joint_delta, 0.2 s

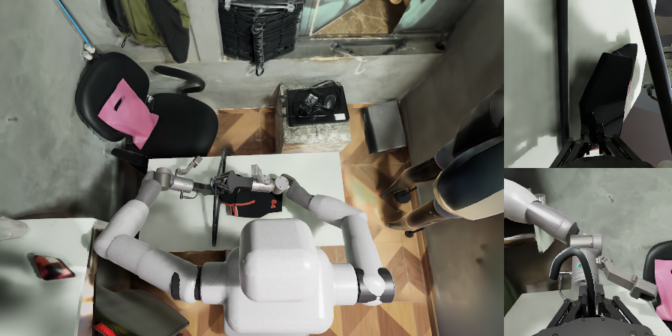R joints 43 9 -86 -55 62 -37 40, 367 213 168, 1 97 23, 100 0 -4, 11. L joints -50 62 82 -75 -109 60 -30, 354 209 42, -3 -82 -57, 6 -57 82, 10. Camera 15 54 1277, 34 2 -94, 1 -100 -2

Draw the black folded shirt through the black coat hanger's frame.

R503501499495499500498489 L463516528524536510462490
